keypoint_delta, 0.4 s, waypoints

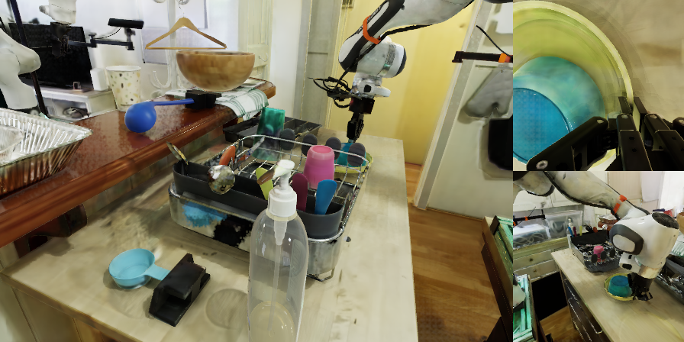R 328 360 931, -16 96 -22, 51 27 81, 5. Camera 390, 2 44 90, 100 -3 0

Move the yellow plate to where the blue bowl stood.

R587494593505501503499498494
